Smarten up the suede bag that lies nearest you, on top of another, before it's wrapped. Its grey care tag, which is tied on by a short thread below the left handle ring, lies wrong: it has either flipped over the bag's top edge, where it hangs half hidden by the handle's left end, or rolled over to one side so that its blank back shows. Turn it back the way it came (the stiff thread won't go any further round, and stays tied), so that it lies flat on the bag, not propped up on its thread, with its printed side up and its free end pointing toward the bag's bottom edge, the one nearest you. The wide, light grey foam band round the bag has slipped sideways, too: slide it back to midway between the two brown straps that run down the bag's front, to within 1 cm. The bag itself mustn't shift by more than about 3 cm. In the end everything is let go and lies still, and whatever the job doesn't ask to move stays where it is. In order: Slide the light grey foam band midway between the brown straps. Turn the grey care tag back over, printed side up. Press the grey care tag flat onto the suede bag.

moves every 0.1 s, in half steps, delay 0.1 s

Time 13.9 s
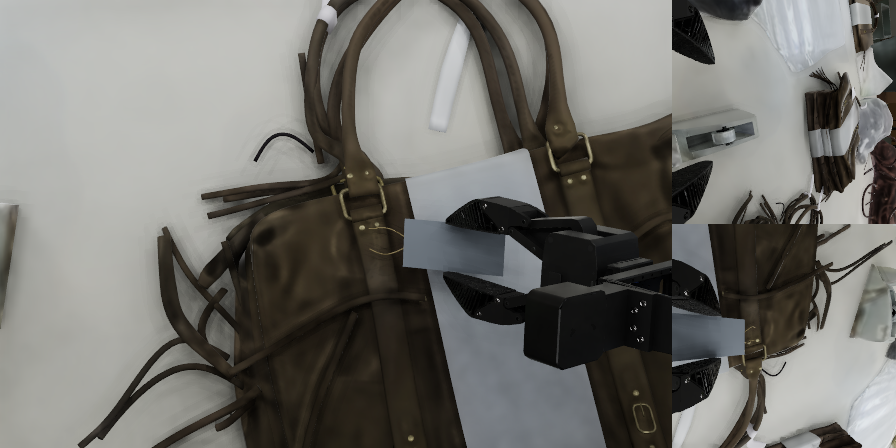C581 R509696270432569524504470595043e584642173 L366663240527558577594502466093e406644133

R496492501517486488500
R496494501522484485500
R494492501524482483500
R494492499524482483500
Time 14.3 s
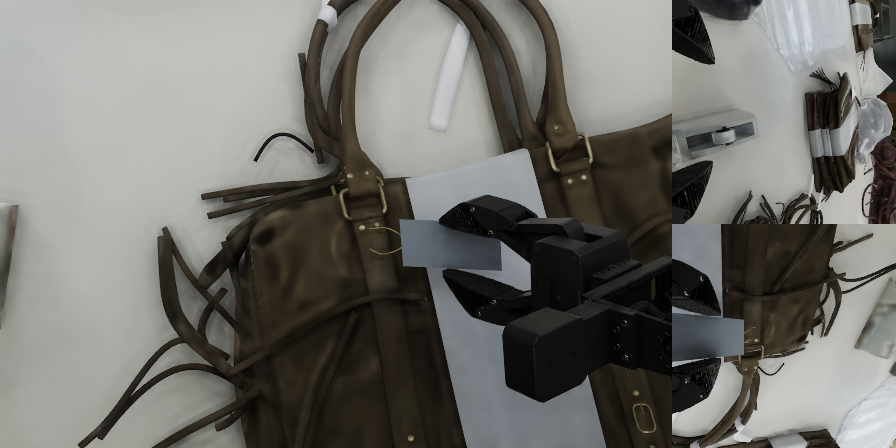C581 R508694270437572528489456589043e587639174 L366663240527558577594502466093e406644133

R494492499523480483500
R494494499523480481500
R494494499523482481500
R491492496523482483500
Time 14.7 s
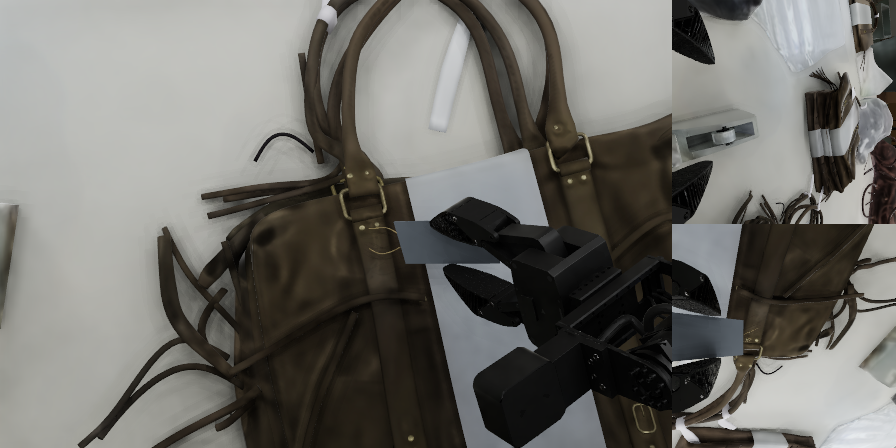C581 R508693270442575532473445579043e589637176 L366663240527558577594502466093e406644133

R491494496523480481500
R493494496521480480500
R491494496521480480500
R490494498521482480500
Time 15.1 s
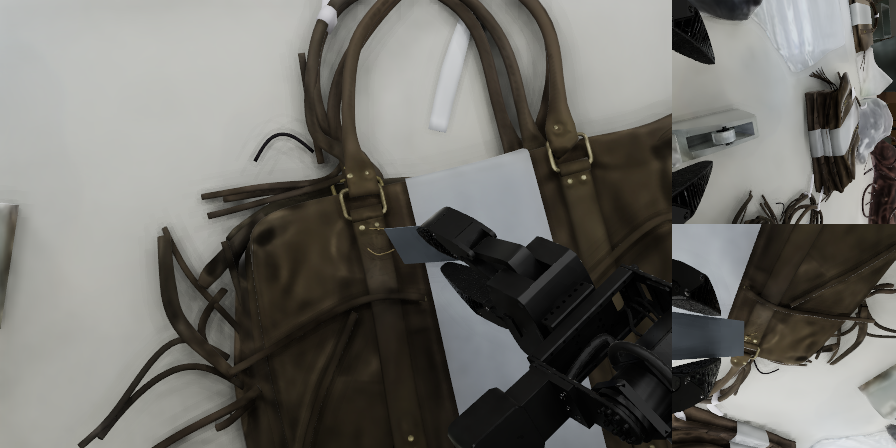C581 R506692270448577536454439565043e592635177 L366663240527558577594502466093e406644133

R491494496521480480500
R491494496521480480500
R491494496523480481500
R489494493523480481500
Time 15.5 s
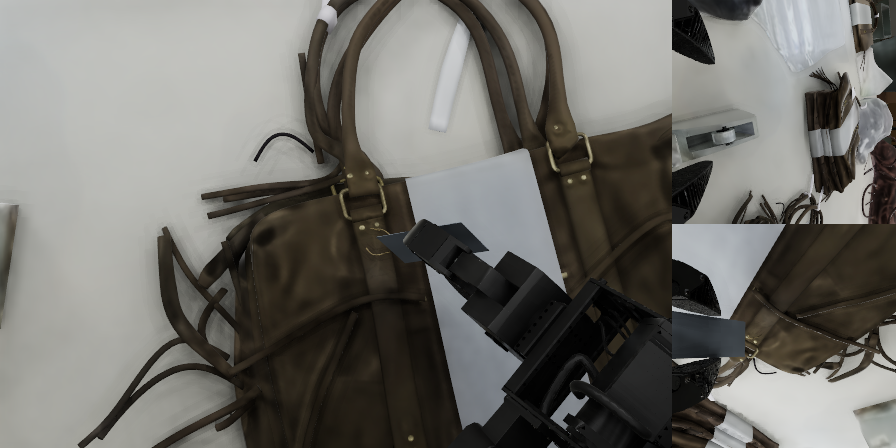C581 R504690269455578543435438545043e594633179 L366663240527558577594502466093e406644133

R492496492523482481500
R492496492523482481500
R488498491523482481500
R488498491521484480500
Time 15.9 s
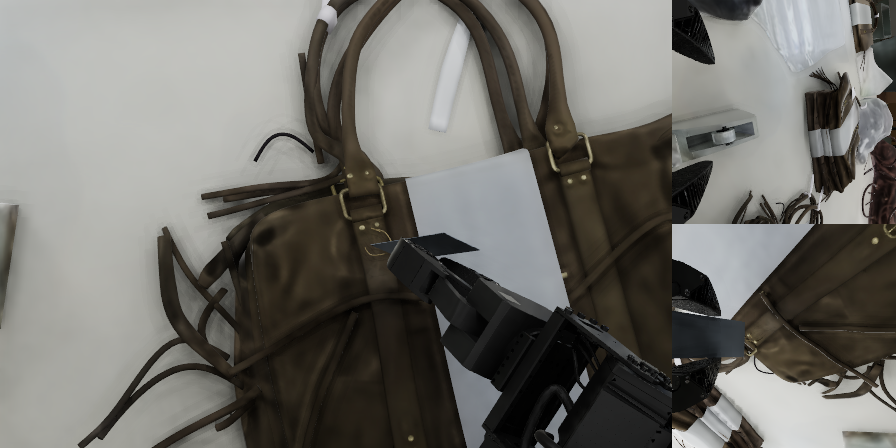C581 R503690268460577550422443525043e594632180 L366663240527558577594502466093e406644133

R488498489521484480500
R490498489521484480500
R490500489521482478500
R490500489521482478500
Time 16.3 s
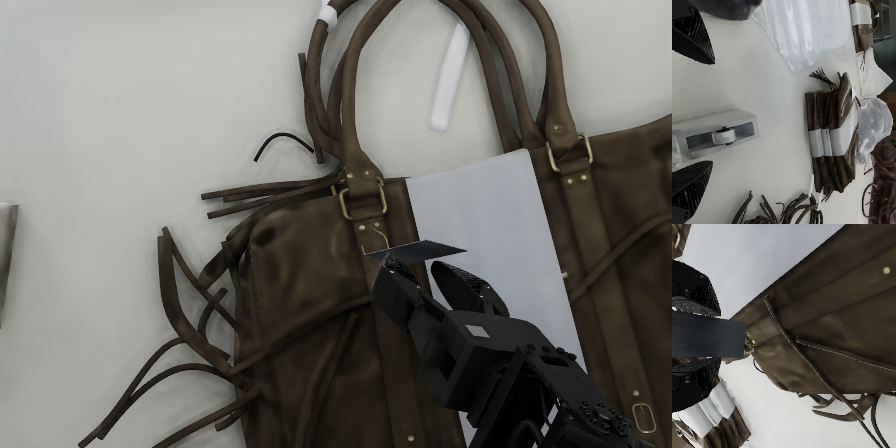C581 R501690266465574558412453507042e594633180 L366663240527558577594502466093e406644133

R488502489521484478500
R488504489520484478500
R487504487520484478500
R490502489521486478500
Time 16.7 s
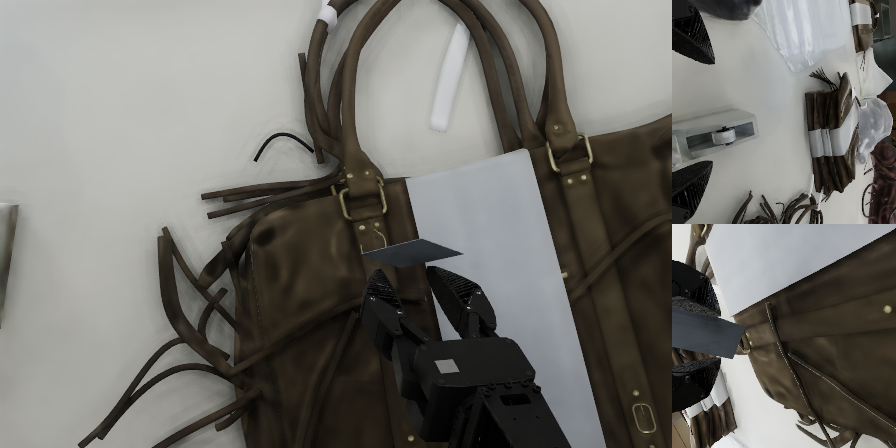C581 R499690264470570565405469490042e593634180 L366663240527558577594502466093e406644133

R492502490511492486500
R492504490511494490500
R493502496515494487500
R491508488513492487500
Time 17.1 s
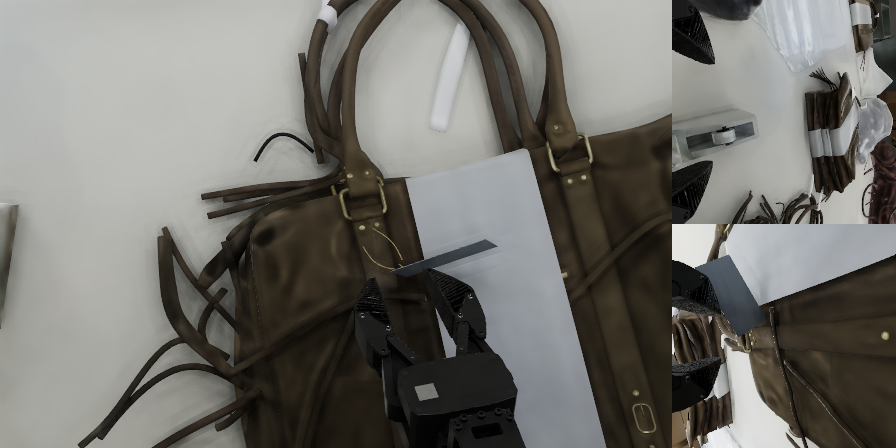C581 R498690263473566570404479483042e592635179 L366663240527558577594502466093e406644133

R496506493506496491500
R497506495506498493500
R497504497510498492500
R496508493510496492500
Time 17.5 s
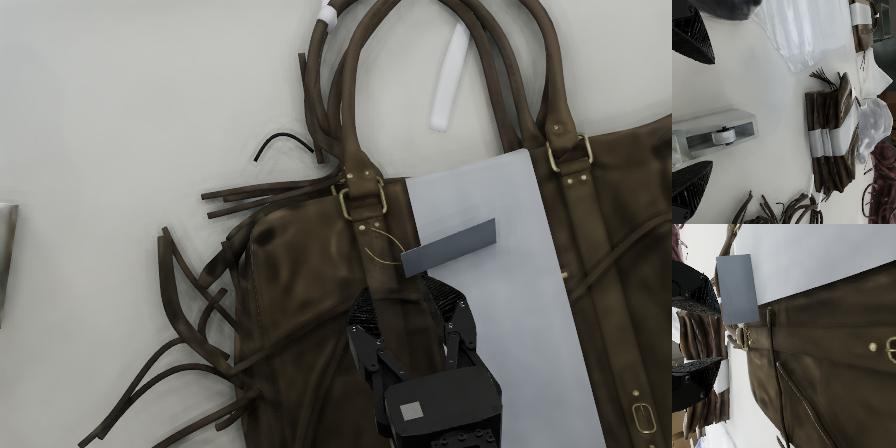C581 R497691262475563574403488478042e590636179 L366663240527558577594502466093e406644133

R498508491508496492500
R497506493508498492500
R497504495505498497500
R497506495505498497500
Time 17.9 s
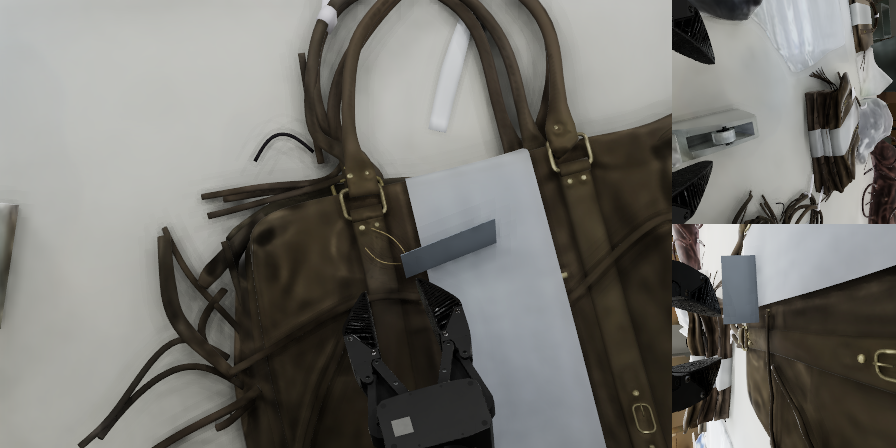C581 R497692261477559577403495476042e589637177 L366663240527558577594502466093e406644133

R501506496507500496500
R499508494507500496500
R499508494509500498500
R497508493509498498500
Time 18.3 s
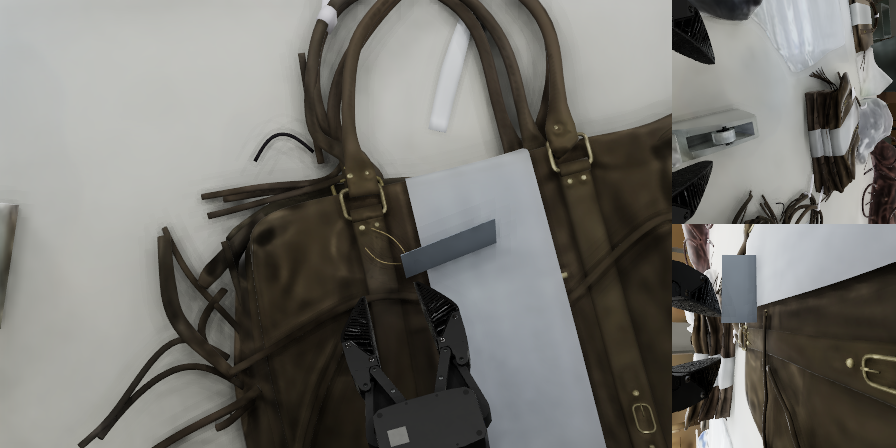C581 R497693260478555581403499475042e589638176 L366663240527558577594502466093e406644133

R498510491507498496500
R497508493507500496500
R497506495
R499504496
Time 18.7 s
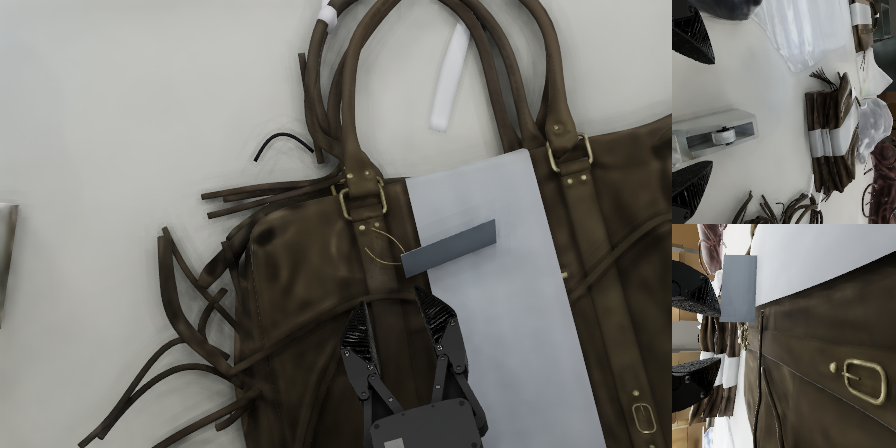C581 R496695259479552583404503474042e588638175 L366663240527558577594502466093e406644133

hold
hold
hold
R502494500498494500479
R504490501495486497479
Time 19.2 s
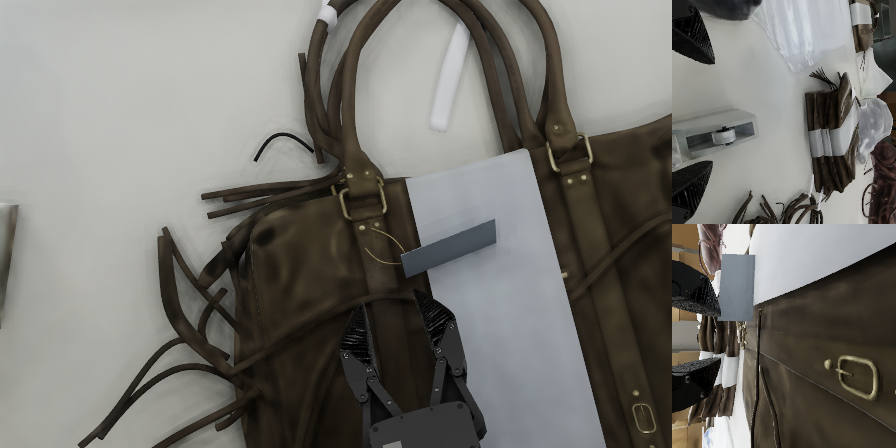C581 R496695258478553582404502472038e589637176 L366663240527558577594502466093e406644133

R505478505491476494484
R506468510489470493494
R507464514489468493500
R509466514490468491500
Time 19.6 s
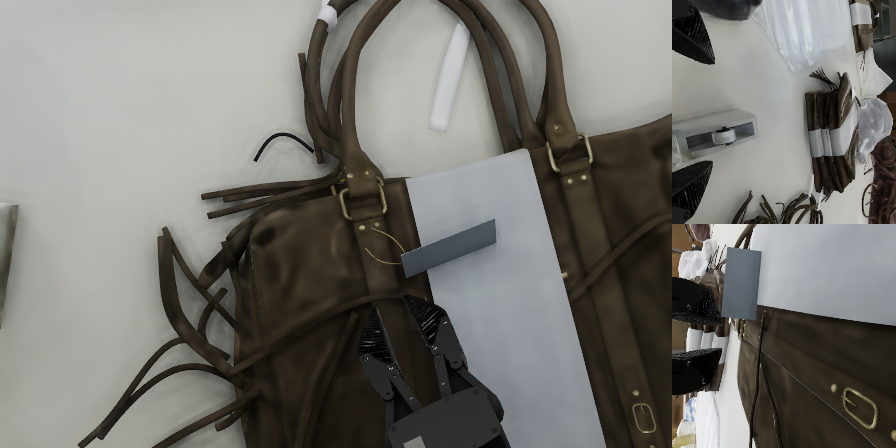C581 R497692257465562570412503453022e597629183 L366663240527558577594502466093e406644133

R510468517490468491500
R512472519491468494500
R513478522492468492500
R515484522490468491500
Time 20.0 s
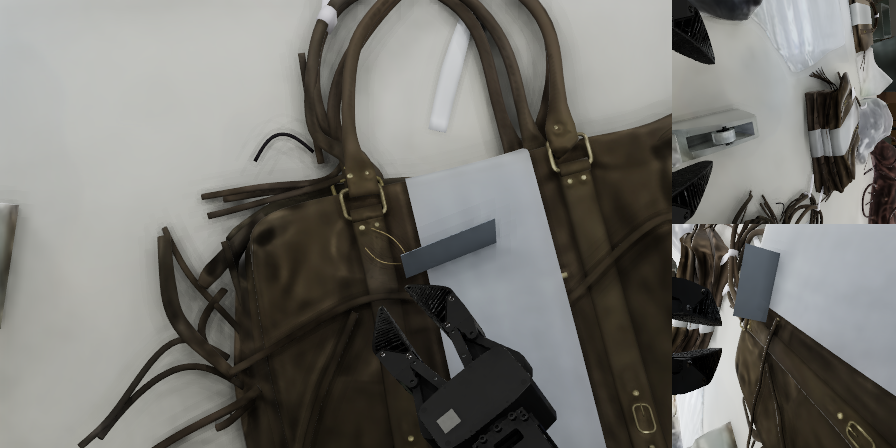C581 R498688258454569556424502436022e602619192 L366663240527558577594502466093e406644133

R516486526490468491500
R520490529490470491500
R518494529489470493500
R520496529489470493500
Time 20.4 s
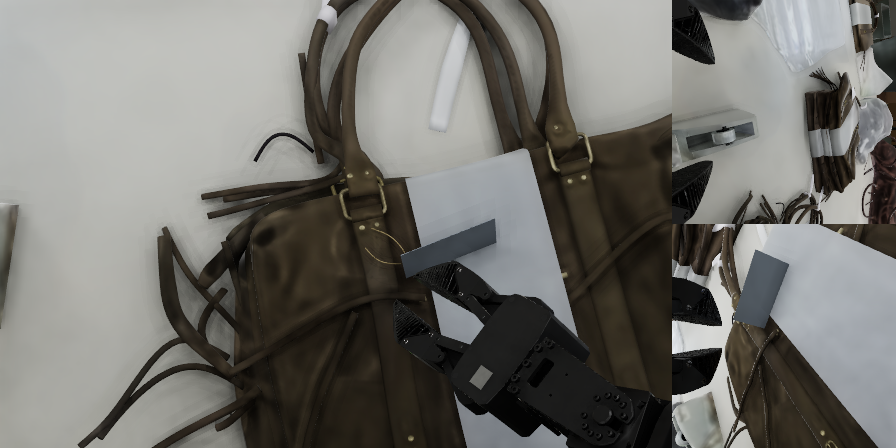C581 R501687260447577536441498419022e604614200 L366663240527558577594502466093e406644133

R520500529490470491500
R516500526488468491500
R515500526487468493500
R516500528487470493500
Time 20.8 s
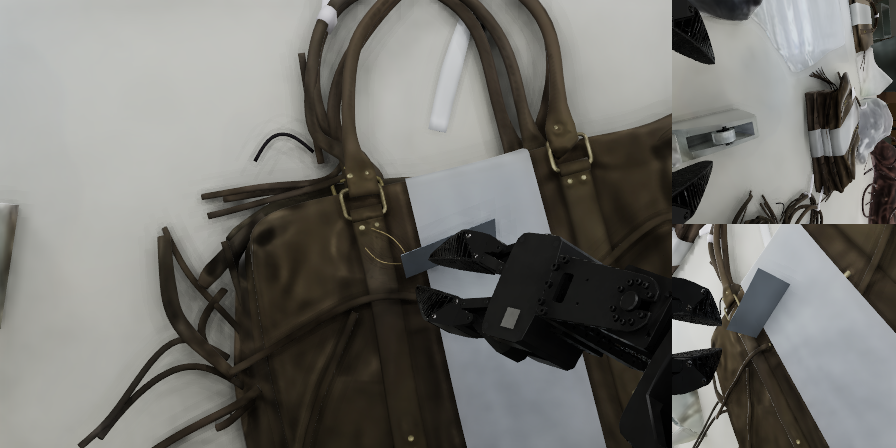C581 R505688265445583513464491407022e601613209 L366663240527558577594502466093e406644133

R517504523488470491500
R517504523488468491500
R515504522487468493500
R515504522487470493500
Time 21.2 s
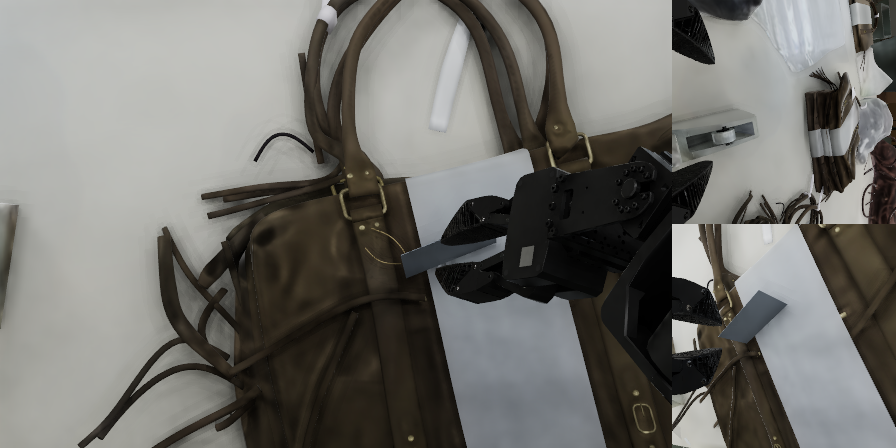C581 R508689267449586495483484403022e597613217 L366663240527558577594502466093e406644133

R509502514493482494500
R507502514493484494500
R508502510491478496500
R509504516493480496500
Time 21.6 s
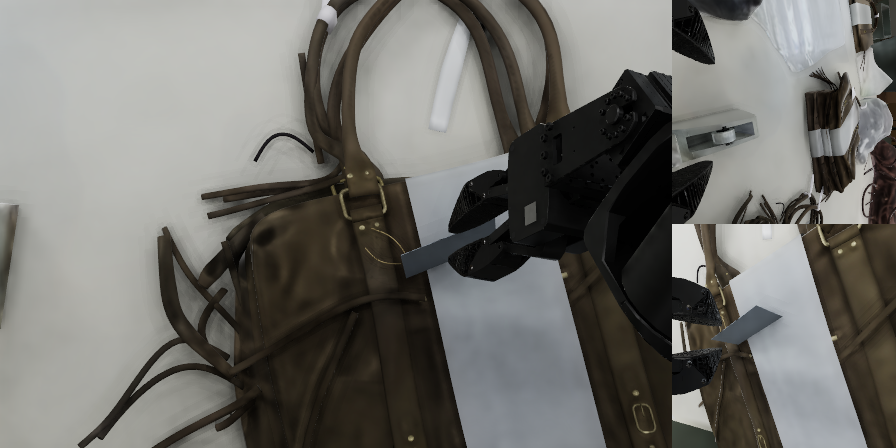C581 R511690270455587479501476403022e592611226 L366663240527558577594502466093e406644133

R511504515491482494500
R507504512491482494500
R505502513493484496500
R506502510495486497500
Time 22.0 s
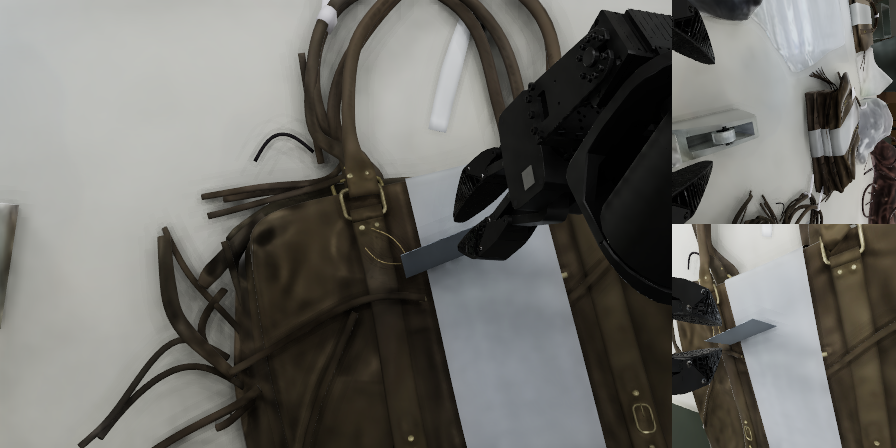C581 R512691272460586469511471405022e588611231 L366663240527558577594502466093e406644133

R508502510495488497500e483478527
R506502508495488497500e483474529
R507502512497488495500
R504500507495488497500
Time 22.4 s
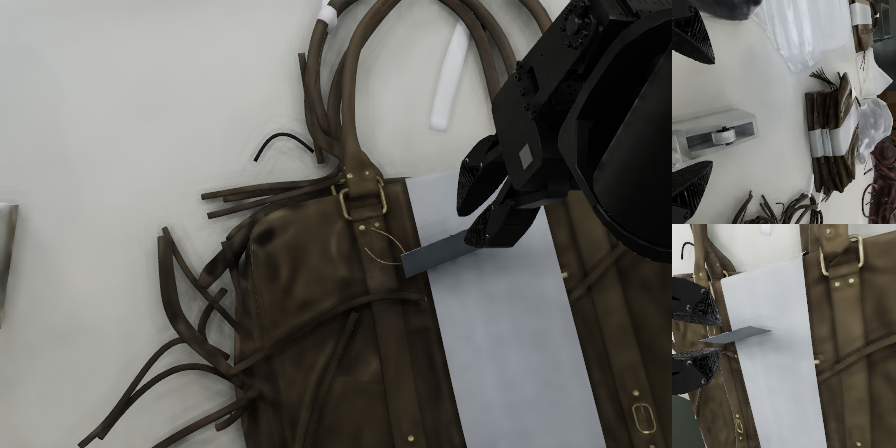C581 R513691274466586462520467408022e584608236 L366663240527558577594502466093e406644133

R504500507495490497500
R504502507497492497500e484476523
R504502507497490497500e482472525
R510500511497488495500
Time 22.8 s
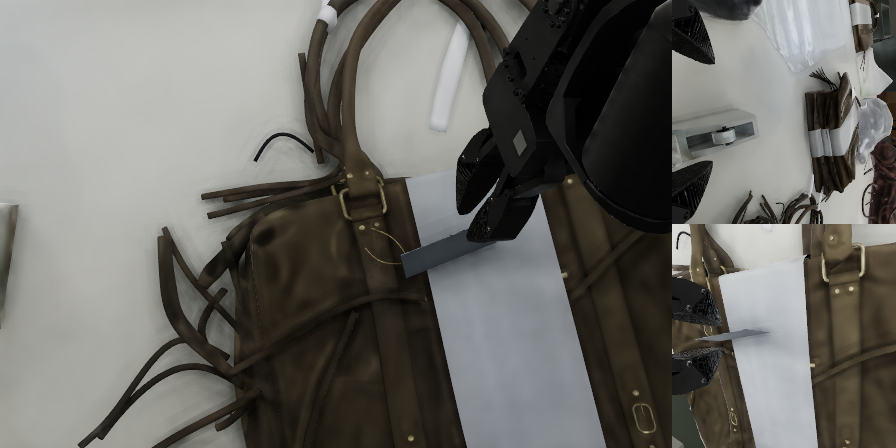C581 R514692274469585457525463410022e581606240 L366663240527558577594502466093e406644133

R506500510495490497500
R504502507495490497500
R504502507497490497500e476480523
R504502507497488497500e476474525
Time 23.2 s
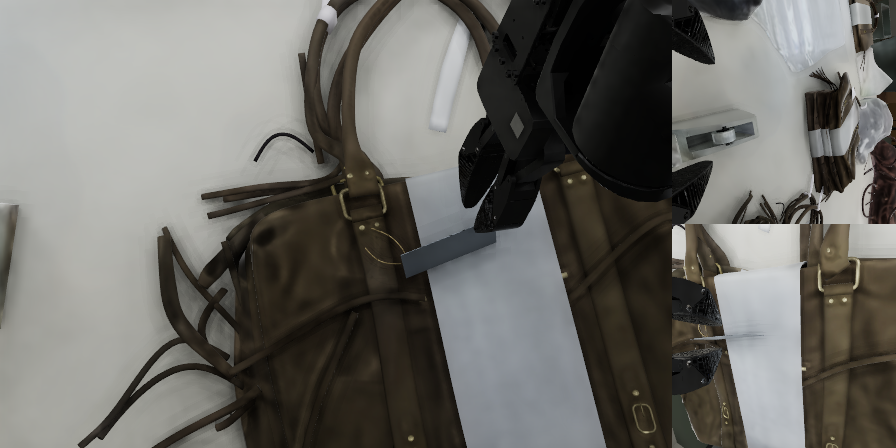C581 R515692275475584451532459414022e577604243 L366663240527558577594502466093e406644133

R508500508499494498500
R503498503
hold
hold
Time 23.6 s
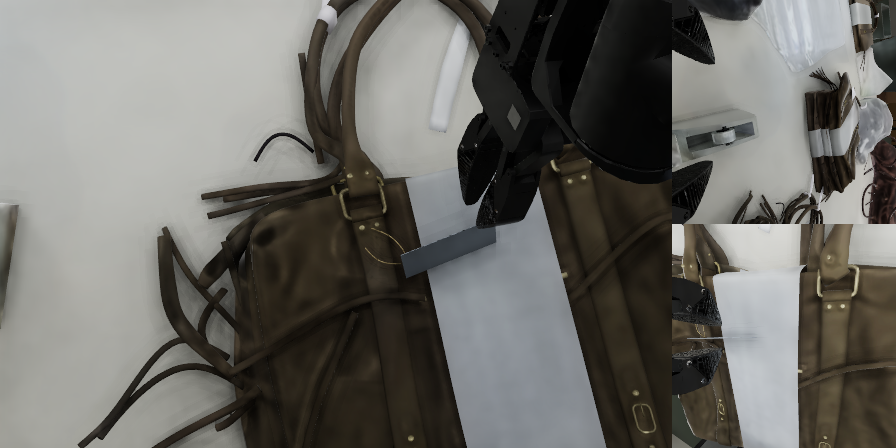C581 R515692276477584450534459415022e575602246 L366663240527558577594502466093e406644133

hold
R499504498
R497510493
R496516491
R496518489e492492506
R496516489e492488508
R499512494
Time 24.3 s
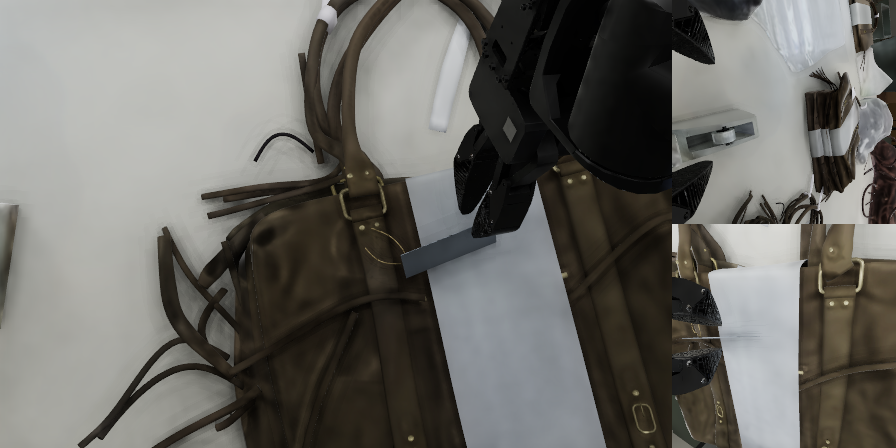C581 R515696274477583450534458415022e574601246 L366663240527558577594502466093e406644133

R497510493
R496510493
R496510491
R496510493e492492506
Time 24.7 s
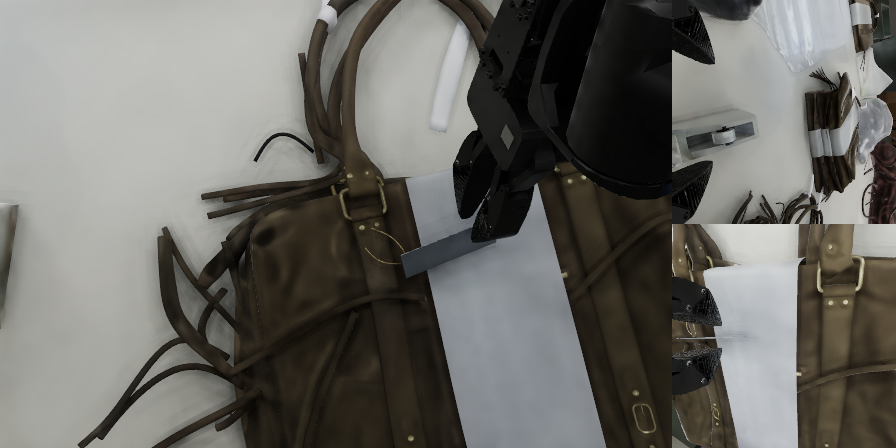C581 R515697273477584450534459415022e574601246 L366663240527558577594502466093e406644133

R496510493e492488508
R500508498
R500506498
R497504497
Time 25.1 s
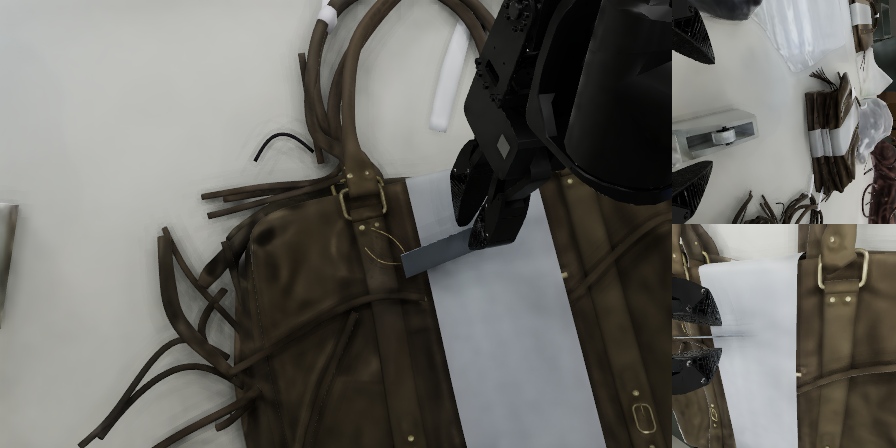C581 R514699272477584450534458415022e573600247 L366663240527558577594502466093e406644133

R497506495
R495508495
R497508493e492494506
R497508493e492492506
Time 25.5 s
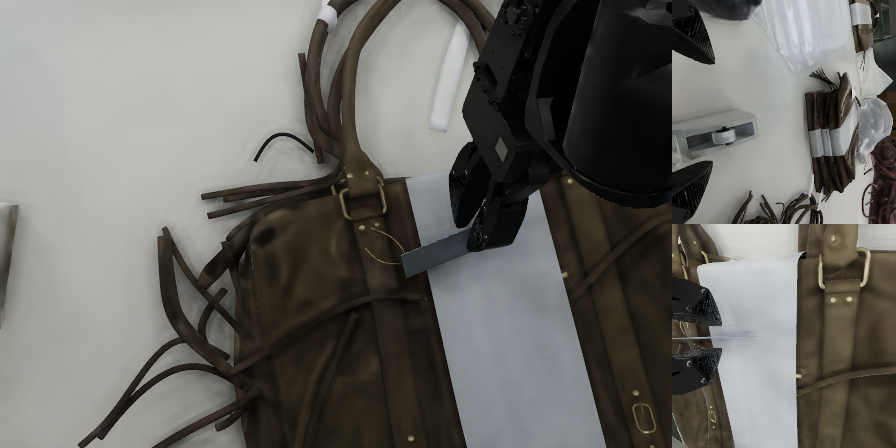C581 R514700272477583450534459415022e573600247 L366663240527558577594502466093e406644133

R500506498
R497506497
R497506497
R497506495
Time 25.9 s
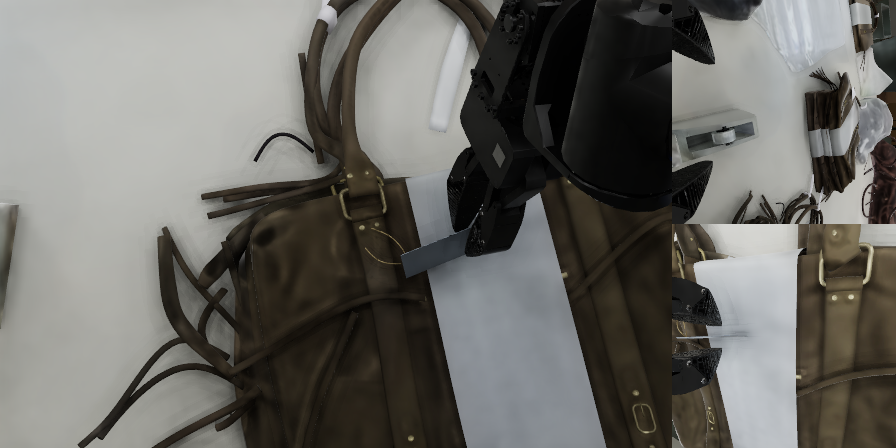C581 R513701271477584450534459415022e572599248 L366663240527558577594502466093e406644133

R497504495
hold
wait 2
R498502500500498500495
R500502500500498500495
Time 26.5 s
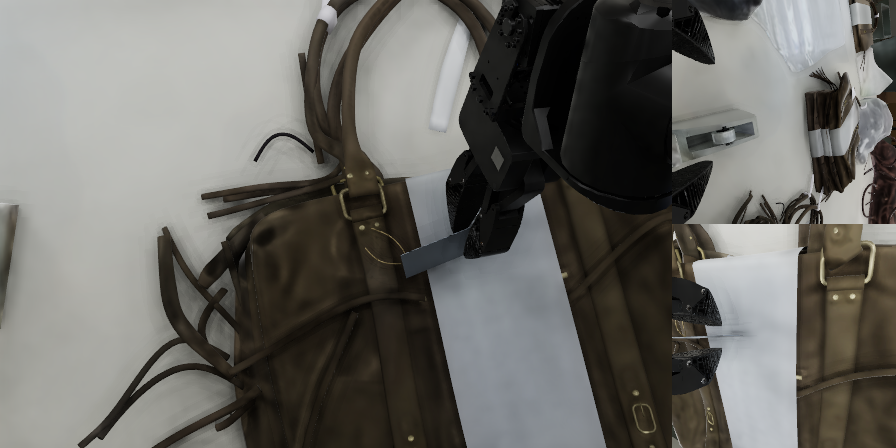C581 R513702271477584450534459415021e572599248 L366663240527558577594502466093e406644133

R500500500500500500495
R502500500500500498495
R500500500500500500495
R500500500500500500495
